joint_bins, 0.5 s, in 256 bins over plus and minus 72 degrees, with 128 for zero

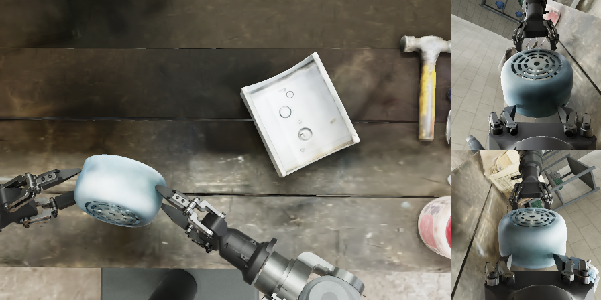R joints 29 1 -107 125 -13 19 19, 364 -89 166, 51 84 -20, 47 -8 88, 71. L joints 125 29 -52 -122 2 -12 -25, 390 45 169, 37 -88 -28, -46 9 -89, 71. Camera 415 -213 804, 4 4 -100, 0 -100 -4

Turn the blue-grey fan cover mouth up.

128 136 130 105 80 134 170 201 149 139 115 145 167 140 90 201
